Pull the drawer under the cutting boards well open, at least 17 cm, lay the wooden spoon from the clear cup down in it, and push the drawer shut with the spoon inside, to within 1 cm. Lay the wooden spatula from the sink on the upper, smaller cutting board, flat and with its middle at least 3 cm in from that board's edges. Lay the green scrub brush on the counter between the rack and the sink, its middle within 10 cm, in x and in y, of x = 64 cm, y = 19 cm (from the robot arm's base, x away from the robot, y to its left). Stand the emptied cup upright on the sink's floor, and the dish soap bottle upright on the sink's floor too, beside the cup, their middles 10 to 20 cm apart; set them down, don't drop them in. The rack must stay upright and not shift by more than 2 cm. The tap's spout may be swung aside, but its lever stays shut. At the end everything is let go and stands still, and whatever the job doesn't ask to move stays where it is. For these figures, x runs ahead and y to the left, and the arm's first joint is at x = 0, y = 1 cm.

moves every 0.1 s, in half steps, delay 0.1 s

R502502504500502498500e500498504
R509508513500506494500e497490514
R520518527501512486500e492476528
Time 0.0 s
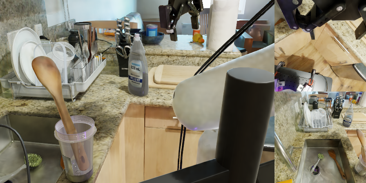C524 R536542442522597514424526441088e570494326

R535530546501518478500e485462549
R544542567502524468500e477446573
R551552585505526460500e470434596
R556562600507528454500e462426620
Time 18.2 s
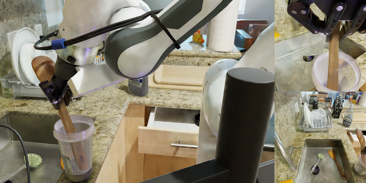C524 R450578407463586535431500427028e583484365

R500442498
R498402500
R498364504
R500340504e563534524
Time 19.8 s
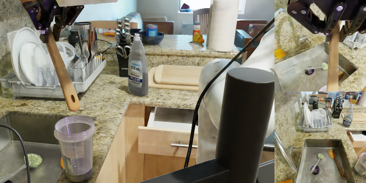C524 R448535409464586536430501428028e591487371

R506486494
R508492497
R506496498
R504500500
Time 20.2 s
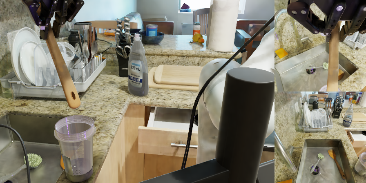C524 R449533408464587534431500427027e591488371

hold
R502504500
R502504500
R502504500
R502504500
R502504502
R502504502
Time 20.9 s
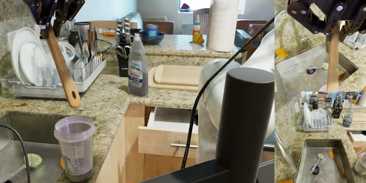C524 R449533408464587534431500427027e592488371

hold
hold
hold
hold
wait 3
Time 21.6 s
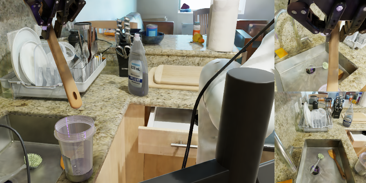C524 R449533408464587534431500427027e592488371

hold
R498502506502500498490e494496498
R499510522504498494490e487492491
R501520548507498488490e471484482
R505536580511498479490e452472473
R509550615516496469490e428462467
R515566643517494461490e406452468
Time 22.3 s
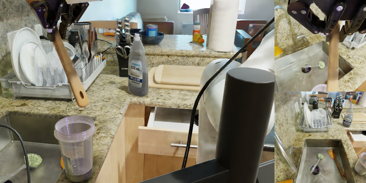C524 R452536414469588536431505428027e590487368

R527578668517492453490e384448472
R544588689514490445490e367446483
R565596703510488439490e352446498
R587604710504488436490e342450520
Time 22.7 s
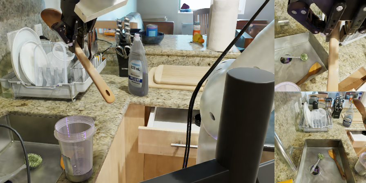C524 R460549437488590541437525427027e578482363

R611612710496486434490e341458544
R635622705486484433490e345466568
R660630693476482434490e354476591
R679636676468480440490e369488612
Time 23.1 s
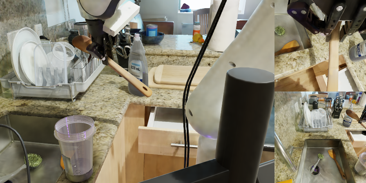C524 R481567466515591538451540423027e559476365

R694638655461480445490e388498627
R702640629457480453490e411510639
R704636605455480459490e435518642
R699632579452480467490e457526642
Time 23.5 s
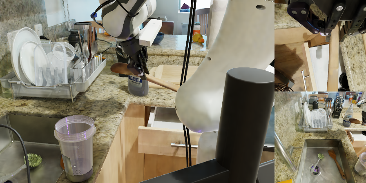C524 R513588485537591521467534412027e544475380

R689624558454480473490e473532635
R676612541457482481490e490534624
R653600528461484485490e503536610
R625582520466486492490e510534595
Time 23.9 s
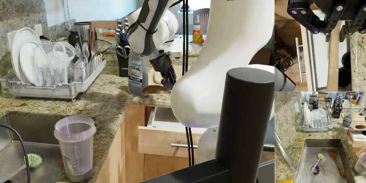C524 R544607490547588501476514404027e541478397

R591564516474486494490e511530575
R555540518482488495490e507522553
R525520520492490495490e502514534
R505506522496492496490
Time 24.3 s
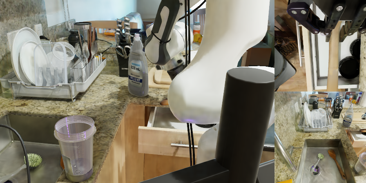C524 R559617489548587490479500402027e543482406

R498498524500492496490
R499496522500492496490
R501496520500494496490
R503496518500494496490
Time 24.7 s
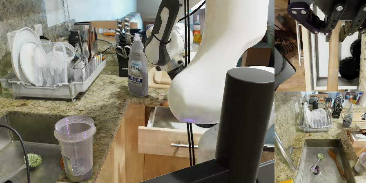C524 R559618490548587490480500402027e543482408

R503498516
R501500510
R502502506
R500500502
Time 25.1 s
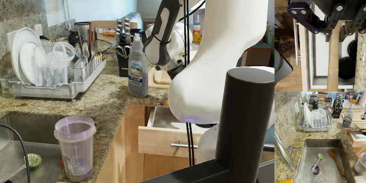C524 R559618492549587491482500402027e543483408

hold
hold
R500496496
R500498496
R500498496
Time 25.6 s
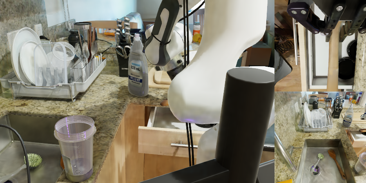C524 R559618493549586491483500402027e543483409

R498498496
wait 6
R500528498
R500558498
R500566498
R500588500
R500602504
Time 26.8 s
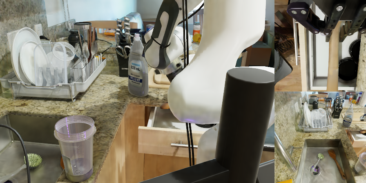C524 R559621492550586490483499401027e542484411

R500612506
R501588508
R499588510
R499582516
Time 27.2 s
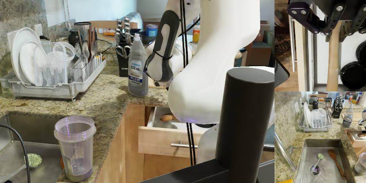C524 R559635490550586490483498401027e542489420

R499580518
R499578516
R499562516
R499554514
